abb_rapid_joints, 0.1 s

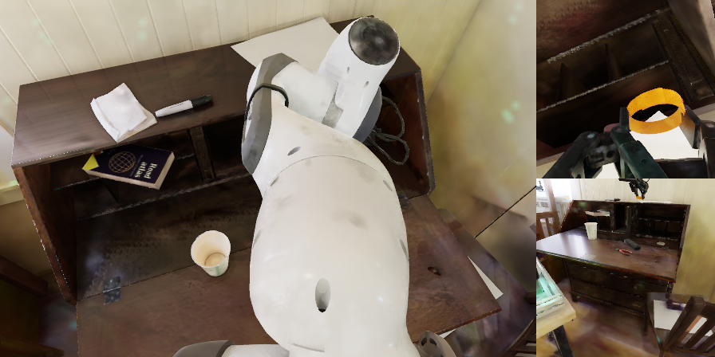R joints 21 19 -21 -98 25 146 -18, 768 47 281, 50 14 -86, -12 99 10, 50. Camera 197 69 837, 55 9 -83, 15 -99 0
MoveAbsJ [21.3,19.2,-21.4,-98.3,25.0,145.7,-18.0], vmax, fine, tool0;
g_MoveTo 49.6;

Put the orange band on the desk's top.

MoveAbsJ [25.0,22.6,-24.0,-91.2,18.5,140.2,-7.3], vmax, fine, tool0;
g_MoveTo 9.0;
